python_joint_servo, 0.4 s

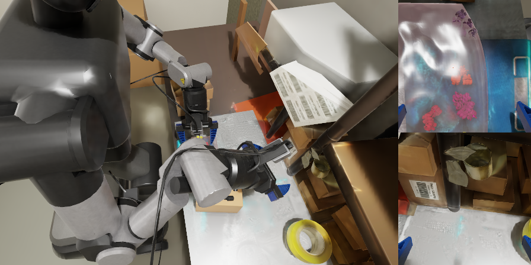R joints -4 -19 -2 -140 163 -81 96, 433 -226 267, 80 10 -60, 15 -99 3, 102. L joints -28 37 -48 -111 -125 -69 -50, 252 2 79, -4 -50 -87, -100 9 0, 102. Camera 180 -392 807, 10 51 -85, 98 -19 0
right.servo_j([-0.075, -0.336, -0.044, -2.442, 2.844, -1.413, 1.669])
right.gripper.move(0.102)
left.servo_j([-0.480, 0.650, -0.833, -1.934, -2.187, -1.212, -0.876])
left.gripper.move(0.102)

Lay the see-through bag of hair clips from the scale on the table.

left.servo_j([-0.478, 0.622, -0.841, -1.894, -2.211, -1.196, -0.888])
